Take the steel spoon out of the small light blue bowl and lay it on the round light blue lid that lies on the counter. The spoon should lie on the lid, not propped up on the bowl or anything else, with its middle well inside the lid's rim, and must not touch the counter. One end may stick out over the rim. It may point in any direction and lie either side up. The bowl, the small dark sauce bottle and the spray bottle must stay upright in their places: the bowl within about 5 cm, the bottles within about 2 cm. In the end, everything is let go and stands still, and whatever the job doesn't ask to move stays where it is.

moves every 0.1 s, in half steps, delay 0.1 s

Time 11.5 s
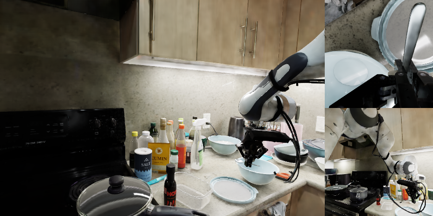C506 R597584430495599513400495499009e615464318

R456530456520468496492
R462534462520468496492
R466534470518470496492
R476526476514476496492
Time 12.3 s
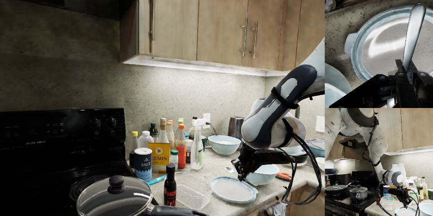C506 R587594420493596527402499479009e612463314

R486520502502492498492
R486520504502494498492
R486522504500494498492
R486522504500494498492
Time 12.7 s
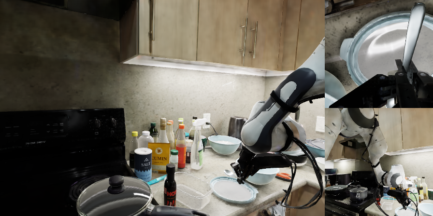C506 R586597419493596527402499478009e612463315

R486518506
R488512510
R490506510
R492504512
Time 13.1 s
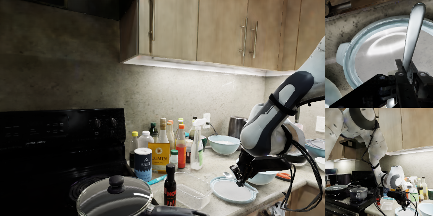C506 R585599418493596526403499478009e611464316

R492502512
R492502512
R492502512
R494502510
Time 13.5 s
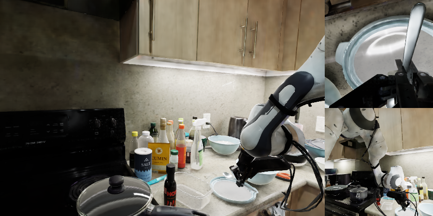C506 R585599418493596526403500476009e611464316

R496502510
R500502508
R502502506
hold
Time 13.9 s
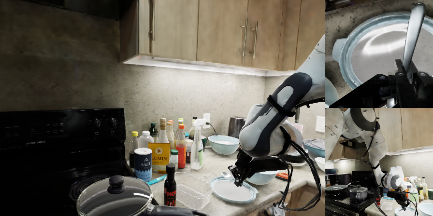C506 R584599420493596527403500476009e611465317

hold
hold
hold
hold
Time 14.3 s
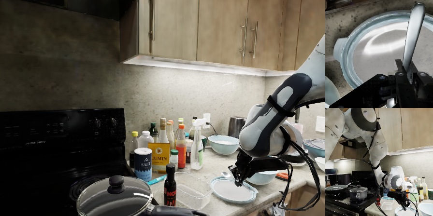C506 R584600420493596527403500476009e611465318

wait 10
R500510496
R500522496
R500528496
R500526496
R498526500
R498524504
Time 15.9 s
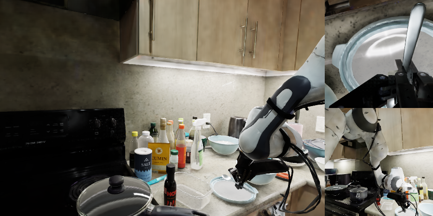C506 R585602419493597525403500476009e611466319

R496524504
R496524504
R496524506
R496520506
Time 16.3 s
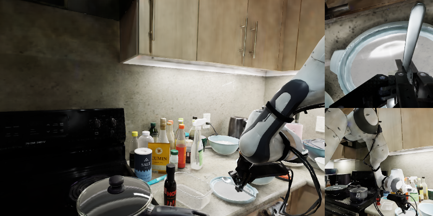C506 R585605418493597525403500476009e610467320

R496514506
R496510508
R496506508
R496504508
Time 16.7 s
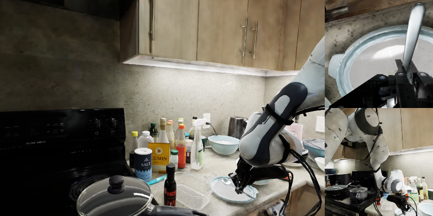C506 R585607418493597525403500476009e610468321

R496504508
R496506506
R498504504
R498504504
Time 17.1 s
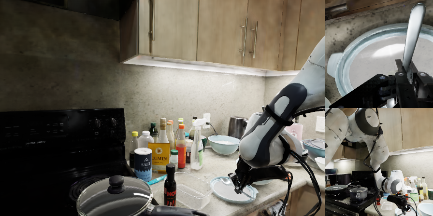C506 R584607419493596526403500476009e610468321

hold
hold
hold
hold
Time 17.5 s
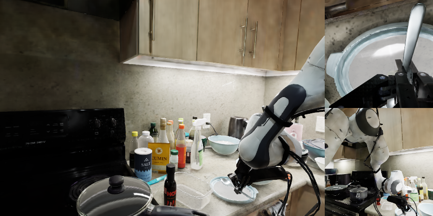C506 R584607419493596527403500476009e610469322

hold
R500498498500500500530
R500498498500500500530
R500496498500500500527
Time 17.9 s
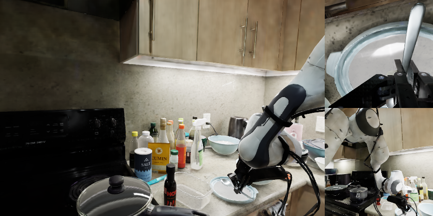C506 R584607419493596527403500476016e610469322

R500496498500500500517
R502468494500500500508
R502438490
R506398474500500498540
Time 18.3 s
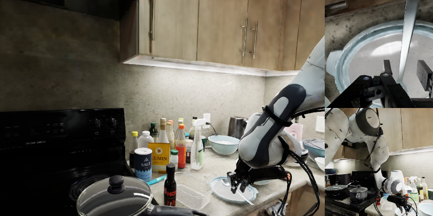C506 R584606420493596527403500476039e610468321

R511368454498500498540
R517364438496500498540
R521374426496500498537
R519416432494502498528
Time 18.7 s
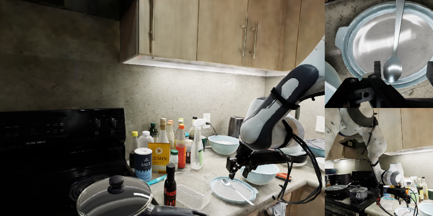C506 R584590420492595529403500476066e612461313

R517456442494502498518
R516486456494500498508
R512500466
R510502472
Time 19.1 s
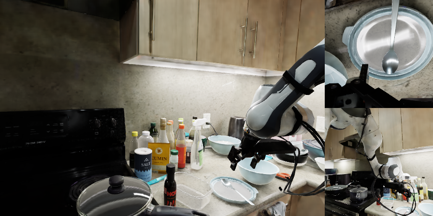C506 R585582415493595529403500476089e615456304

R510500476
R508496480
R506492484
R502492490
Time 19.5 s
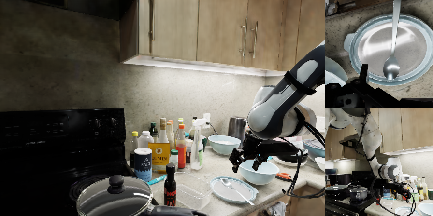C506 R586583413493596527403500477089e615456303

R500494494
hold
hold
R500504504
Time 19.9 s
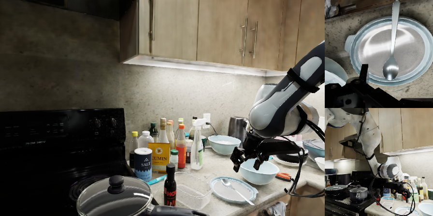C506 R586582412493596527403500476089e615455302

R500504504
R498504504
R498504504
R498504504
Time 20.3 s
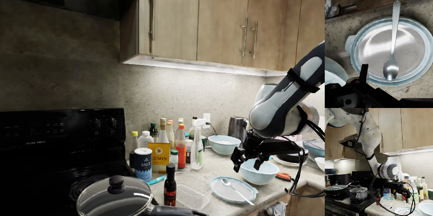C506 R586582411494596527403500476089e615455302

R498504504
R498504504
R498504504
R498502504
R498502504
R498500504
R498500506
R498498506
R498498506
R498498504
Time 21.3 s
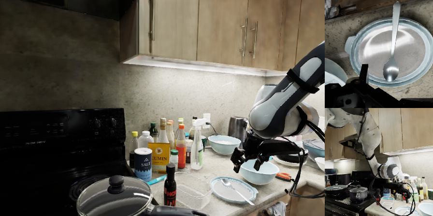C506 R586582411494596527403500476089e615455302

hold
hold
hold
hold
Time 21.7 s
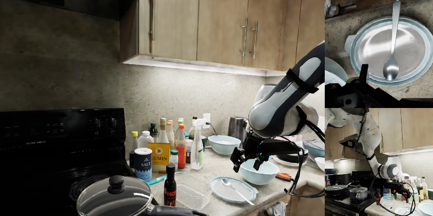C506 R586582412493596527403500476089e615455302

hold
hold
hold
hold
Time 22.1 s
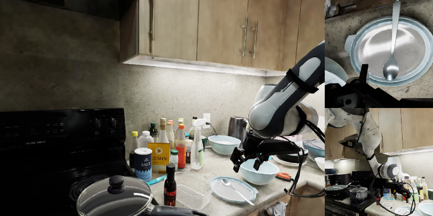C506 R586582412493596527403500476089e615455302

done
